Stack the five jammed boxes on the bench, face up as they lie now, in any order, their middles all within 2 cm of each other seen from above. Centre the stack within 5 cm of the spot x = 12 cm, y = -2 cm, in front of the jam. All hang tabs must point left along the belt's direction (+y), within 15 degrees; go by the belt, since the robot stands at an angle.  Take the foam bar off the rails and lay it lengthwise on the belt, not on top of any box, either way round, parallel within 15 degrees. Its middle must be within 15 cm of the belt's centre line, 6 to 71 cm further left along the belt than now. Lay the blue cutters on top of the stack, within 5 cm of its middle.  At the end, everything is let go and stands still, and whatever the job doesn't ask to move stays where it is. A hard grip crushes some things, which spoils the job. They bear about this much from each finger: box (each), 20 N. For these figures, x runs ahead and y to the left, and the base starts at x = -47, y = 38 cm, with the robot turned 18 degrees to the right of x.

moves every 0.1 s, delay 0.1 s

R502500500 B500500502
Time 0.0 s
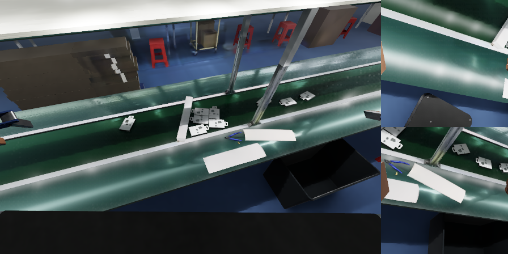C550 R624571331500561579586460530075 L377588316500583556583469547076 E500550

R509499502499500499500
R518497504498499497500
R526497504496499495500
R531494507496499494500
R534492509495498493500
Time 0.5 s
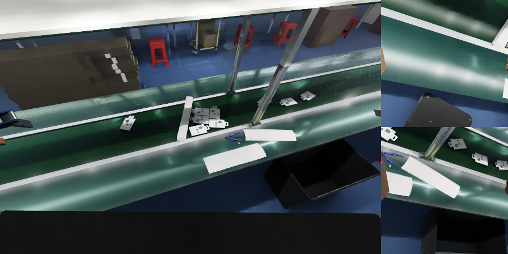C550 R632570333503564577584456533075 L377588316500583556583469547076 E500550

R535489512494497492500
R536487516493497492500
R533485521492497492500
R528485526491496492500
R523487531491495492500
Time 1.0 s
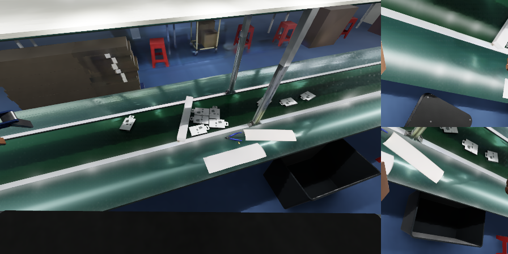C550 R650563343508572569575450544075 L377588316500583556583469547076 E500550

R516491537490495493500
R509496542490495494500
R504502545490495495500
R499510547490495496500
R494517546491495497500
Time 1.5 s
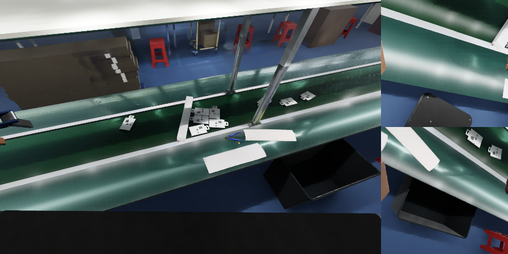C550 R656560365510582557564451559075 L377588316500583556583469547076 E500550

R492523543492496497500
R491527539492497498500
R490528533493497499500
R491525526494498499500
R493520518496499499500
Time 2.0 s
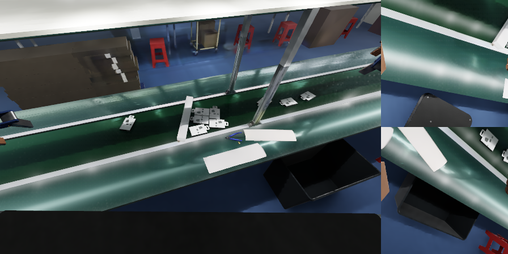C550 R652573386509588546558458569075 L377588316500583556583469547076 E500550

R496512510
R499504503
hold
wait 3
R499503503499500500500
R496512509498499500500
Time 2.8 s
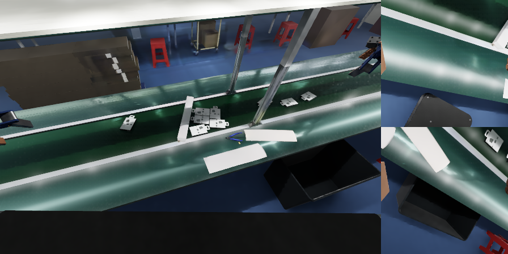C550 R650577389510589544557459571075 L377588316500583556583469547076 E500550

R492524517496498500500
R488538524494498500500
R483553528493498500500
R479569528492497500500
R476585525490497501500
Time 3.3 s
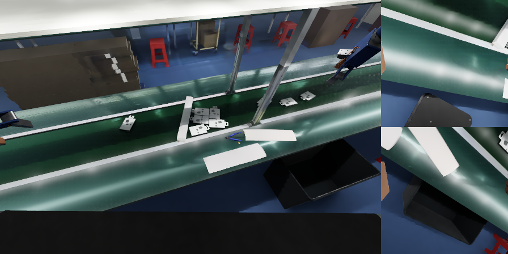C550 R644596402508593536555466576075 L377588316500583556583469547076 E500550

R473600517489498501500
R470612508489499502500
R470621496489499502500
R469627481489500502500
R470624467490501502500
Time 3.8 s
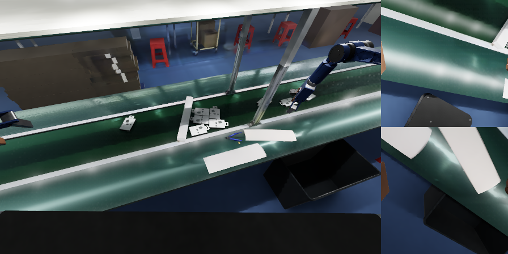C550 R630653407504598518554482582075 L377588316500583556583469547076 E500550

R472618456490501502500
R474607450491501502500
R478592448492502502500
R482573452494502502500
R486553462496501501500
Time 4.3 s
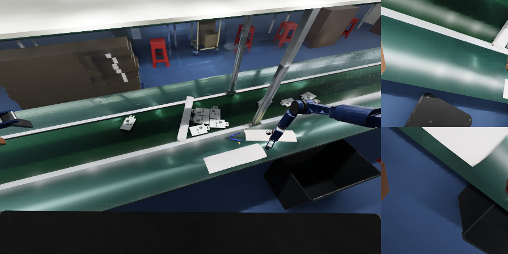C550 R618709384501600503557497582075 L377588316500583556583469547076 E500550

R491530475497500501500
R497511491
R500502499
hold
hold
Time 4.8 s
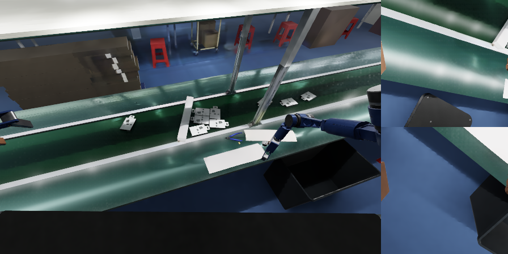C550 R615721375500600500558500582075 L377588316500583556583469547076 E500550

hold
R501503505
R501507509
R499509510
R499509510
R497509510
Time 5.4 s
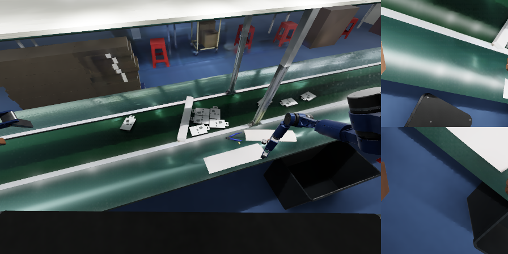C550 R616723381500600501557499582075 L377588316500583556583469547076 E500550

R495510509
R499511511 L500500502
R501511512
R501511512 L499497500
R502510512 L499494499
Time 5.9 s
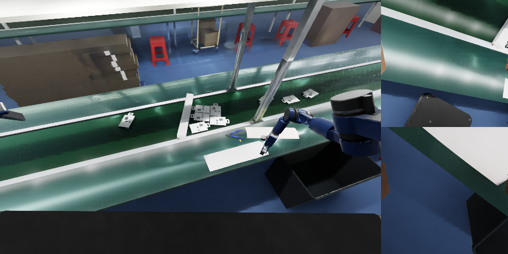C551 R620721381499600500558500581075 L382582315501583556583468546076 E500550

R502510512 L499491499
R501510512 L499490499
R501510512 L499490499
R502510512 L500490499
R502510511501501499500 L500490498
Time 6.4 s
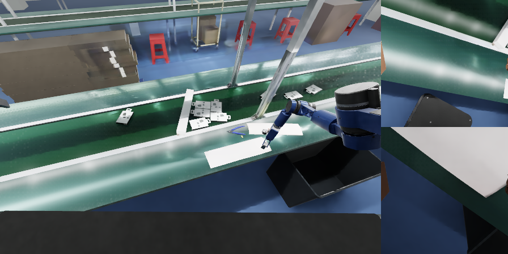C550 R615711389499600501558499581075 L376569318501583556583468546076 E500550

R501507508498501500500 L500489498
R500507508 L501489499
R502510512 L501490499
R502511512 L500490499
R501510511501500500500 L501489499
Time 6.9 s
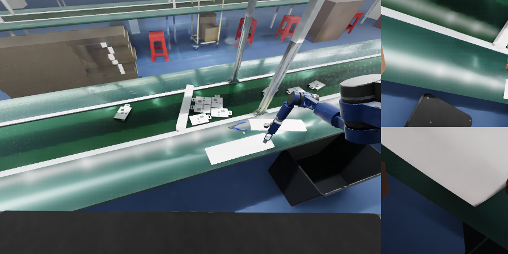C551 R621705393500600501559499581075 L379559317501583556583468546076 E500550

R501507508498500500500 L501490499
R501507508 L501490499
R501509512 L501489499
R501510511501500500500 L501490499
R501507508498500500500 L501490499
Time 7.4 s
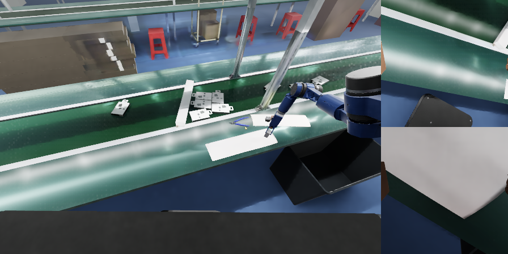C550 R624693398500600502559499580075 L382544319501583556584469545076 E500550

R502507508 L501490499
R501508511501500500500 L501490499
R501507507498500500500 L501490499
R501507507500500500500 L501490499
R501506507498500501500 L501490499
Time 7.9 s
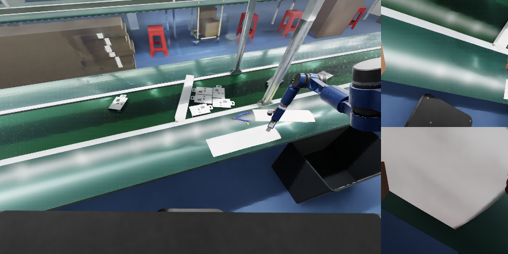C551 R622685401500600501558499581075 L380533317500583556583468546076 E500550

R501506506500500500500 L501490499
R501505507498500500500 L501490499
R500507508 L501490499
R501509511502500500500 L501490499
R501506507500500500500 L501490500
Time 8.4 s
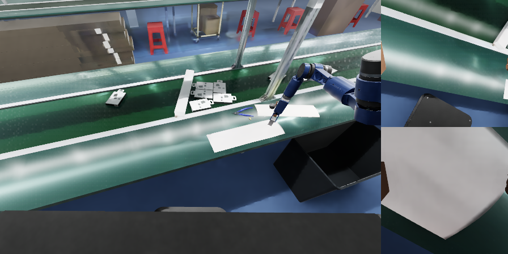C550 R620674406500600502558498581075 L379519318500583556583468546076 E500550

R501503503497500500500 L501491500
R501505506500500500500 L501491499
R501506507498500500500 L501490499
R500507506500500500500 L501490499
R500505507498501500500 L501491499
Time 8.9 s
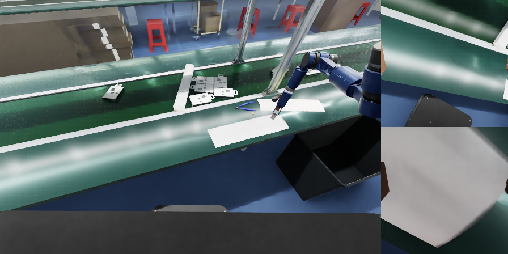C551 R622664409500600502559499581075 L380507320501583556583468546076 E500550

R500503497 L501491499
R499502490 L501490499
R499500488 L500489500
R500498489 L499488500
R500498491 L499493500
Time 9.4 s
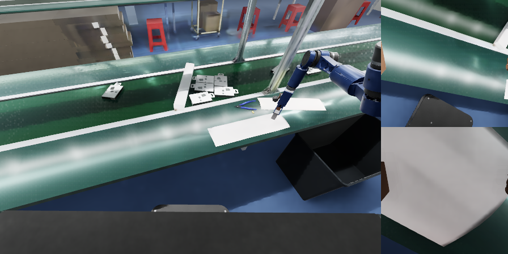C551 R620665401500600499560501580075 L378505317501583556584469545076 E500550

R503493490
R501489491 L500502500
R500488492 L500502500
R501488493
R501488492
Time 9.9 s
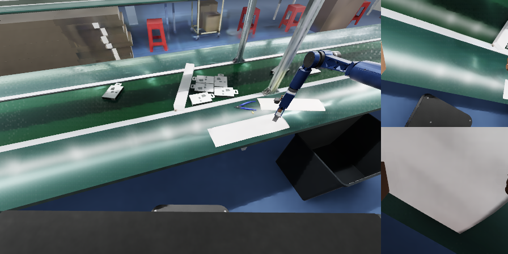C551 R620662396500600499560500580075 L378505317501583556584469545076 E500550

R501491495
R501491495
R500489492
R500488492
R500488492
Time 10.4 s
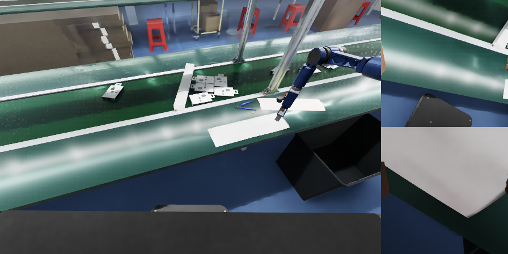C551 R620657392500600499560500580075 L378505317501583556584469545076 E500550

R500488492
R500491495
R500496499
R501499500
hold
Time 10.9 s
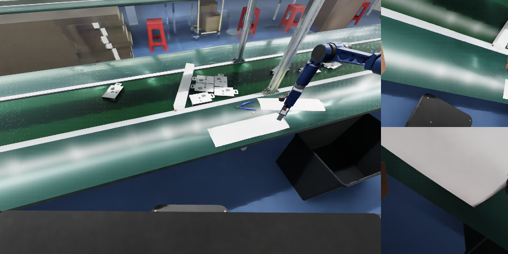C551 R620653389500600500560500580075 L378505317501583556584469545076 E500550

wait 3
B505500505
B510500509
B515501514
B518501515
B519501517
B519502517
B518502517
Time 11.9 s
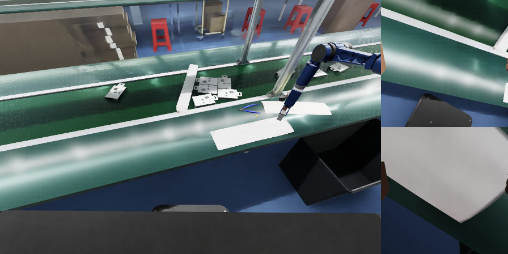C550 R619650395500600500559500581075 L379502318500583556583469546076 E500550

B518502517
B518502518
B519502518
B519502518
B519502517
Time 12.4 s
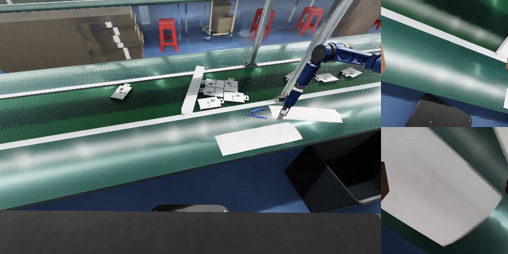C551 R623655398500600500559500580075 L382507322500583556583469546076 E500550

B519502517
B519502517
B519502517
B519502517
B518502518
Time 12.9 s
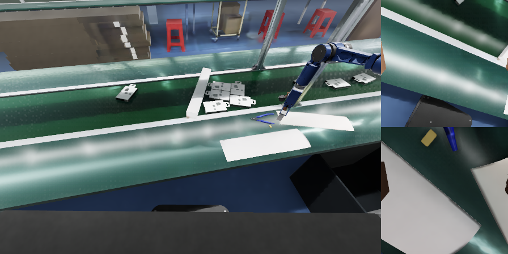C550 R620652395500600500559500581075 L379504318500583556583469546076 E500550

B518502518
B518502518
B519502517
B519502517
B519502517
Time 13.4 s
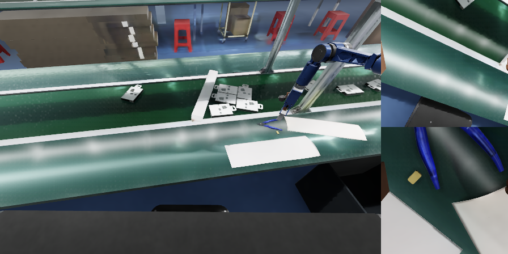C551 R619652394500600500559500581075 L378504318500583556583469546076 E500550

B519502517
B519502518
B519502518
B519502517
B519502517
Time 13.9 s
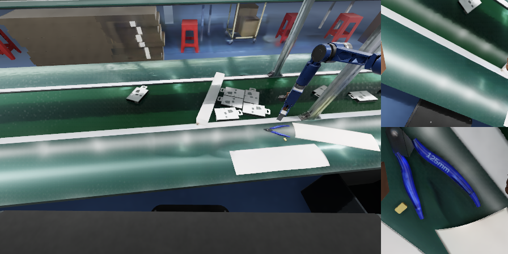C551 R618649395500600500559500581075 L377501318500583556583469546076 E500550

B518502517
B518502517
B518502518
B519501518
B519501518
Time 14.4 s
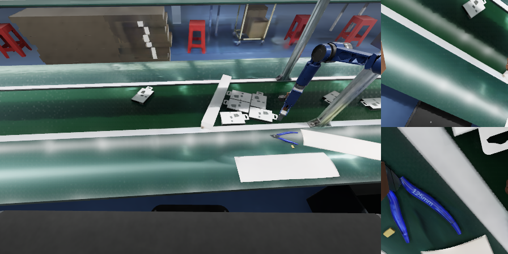C550 R619652394500600500559500581075 L379504318500583556583469546076 E500550

B519501517
B519502517
B519502517
B519502517
B519502518
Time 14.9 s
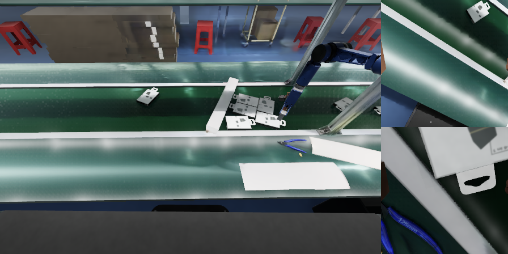C551 R622650392500600500559500581075 L381503315500583556583469546076 E500550

B519502517
B519502517
B519502518
B518502517
B518502518
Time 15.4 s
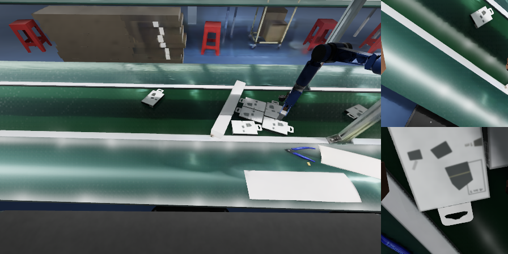C550 R621655394500600500558500581075 L381507316499583556583469547076 E500550

B518502518
B519501517
B519501517
B519501517
B519502517
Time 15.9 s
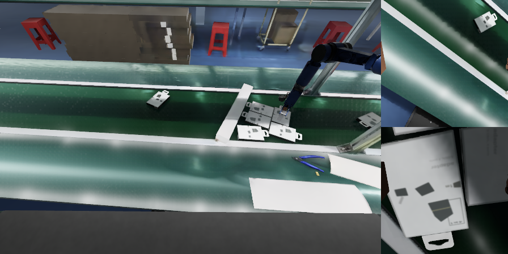C551 R621650392500600500559500580075 L380502316500583556583469546076 E500550

B519502518
B519502518
B519502518
B519502517
B519502517
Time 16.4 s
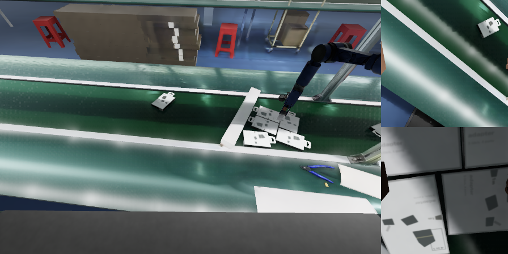C551 R620651394500600500559500581075 L380503316500583556583469546076 E500550

B519502517
B519501517
B519501517
B519501517
B519502518
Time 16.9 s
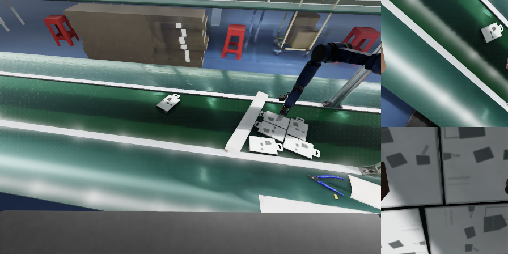C551 R620648395500600500559500581075 L380500317500583556583469546076 E500550

B519502518
B518502518
B518502518
B519501517
B514501512
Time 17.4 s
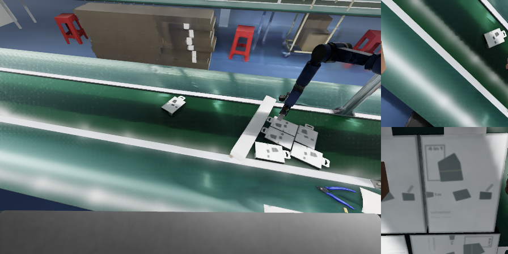C551 R619647393500600500560500580075 L378499318500583556583469545076 E500550

B509500507
hold
hold
hold
hold
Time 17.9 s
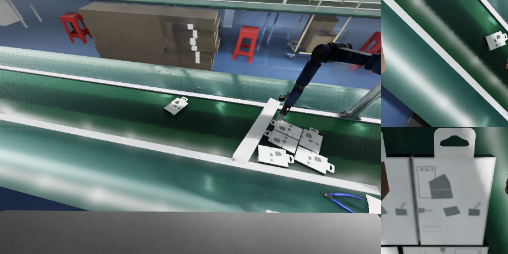C550 R618650395500600500559500581075 L378502317500583556583469546076 E500550

R499505502500499501495
R499511503500499501495
R499513503500500500494
R498513503500500500494
R498512502500500500494
R498512502500500500494
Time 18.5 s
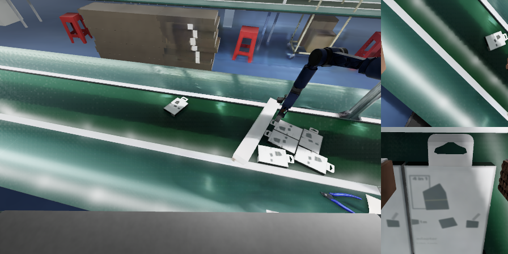C550 R617655396500600500558500581067 L378502317500583556583469546076 E500550

R499513503500500500494
R499513503500500500494
R498513503500500500495
R498512503
R498511501
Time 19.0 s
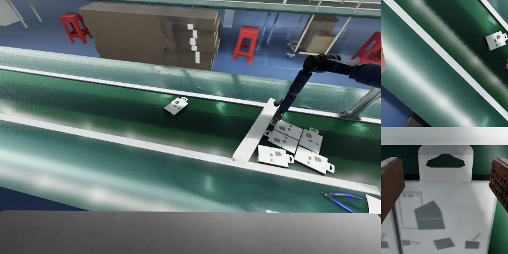C550 R617662398500600500558500581058 L378502317500583556583469546076 E500550

R499511499
R500510499
R500508500
R500506500499500500495
R499505499499500500495
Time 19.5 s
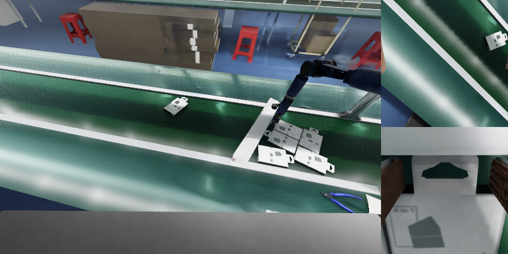C550 R617667399500600500558500581057 L378502317500583556583469546076 E500550

R499503500500500500494
R500500500500500500494
R500499500500500500494
R500500500500500500494
R500500500500500500494
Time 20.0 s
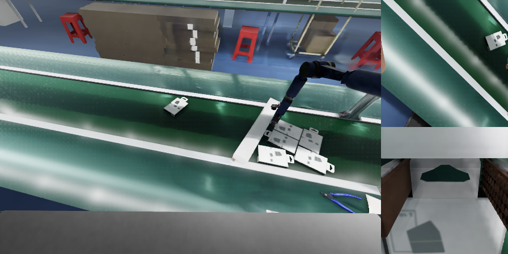C550 R617668399500600500558500581047 L378502317500583556583469546076 E500550

R499499500500500500494
R500499499500500500494
R500500500500500500495
R500500500500500500495
R500493500500500500507
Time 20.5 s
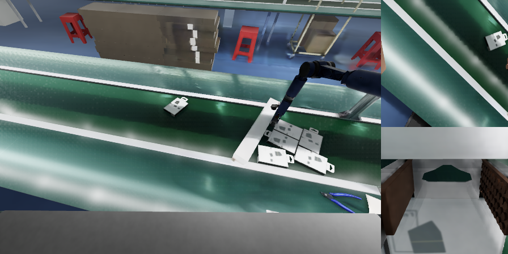C550 R617668399500600500558500581043 L378502317500583556583469546076 E500550

R500487500
R500486500
R501486500
R500485501
R500488501
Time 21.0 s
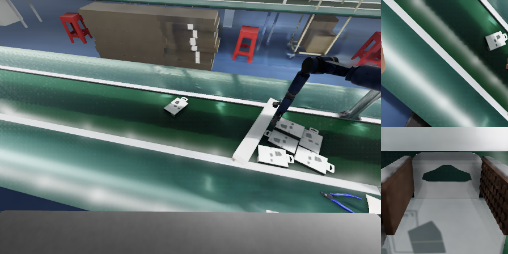C550 R616663398500600499558501581043 L378502317500583556583469546076 E500550

R500489500
R500487500
R500486500
R500485501
R501485501
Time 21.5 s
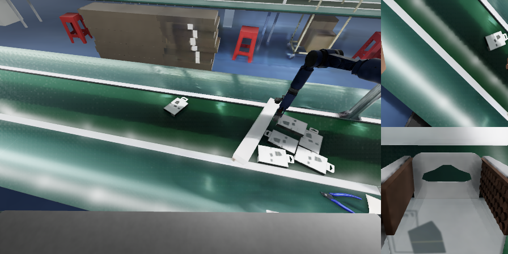C550 R616656398500600499558501581043 L378502317500583556583469546076 E500550

R500486500
R500486500
R500490501
R500496501
hold
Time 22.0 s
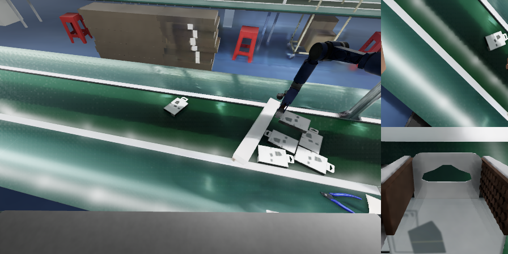C550 R616650399500600500558501581043 L378502317500583556583469546076 E500550

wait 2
R500500498
R499502494
R498504490499498499500
R498506484499497498500
R496509479499497497500
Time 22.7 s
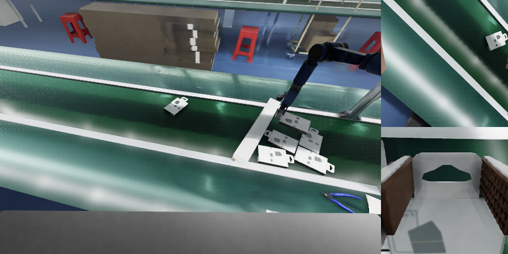C550 R615651395501600499557500582043 L378502317500583556583469547076 E500550

R496510474498497497500
R494510470498496497500
R493510465499495497500
R491510461499494498500
R492510457499494498500
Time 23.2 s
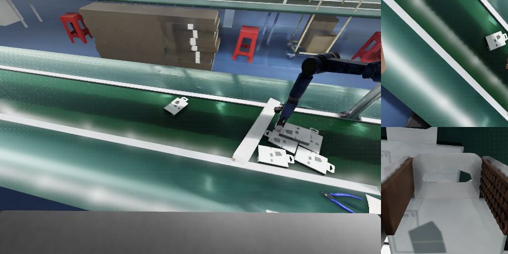C550 R612657379507600497550500586043 L378502317500583556583469546076 E500550

R490508454500494498500
R488506450500493499500
R487504448500493499500
R486502446500494500500
R484501445500493501500
